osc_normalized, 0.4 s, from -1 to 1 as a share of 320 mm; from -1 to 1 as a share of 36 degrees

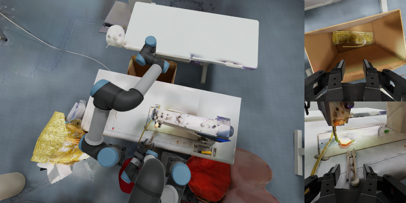R 138 -2 24, 86 -35 -37, -38 -93 0, 43. L 778 123 37, 0 0 -100, 23 97 0, 34. Camera 145 -20 1250, 24 5 -97, 21 -98 0

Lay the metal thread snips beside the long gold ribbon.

[-0.014, 0.008, 0.067, 0.000, 0.000, 0.000, 0.01, 0.000, 0.000, 0.000, 0.000, 0.000, 0.000, 0.20]
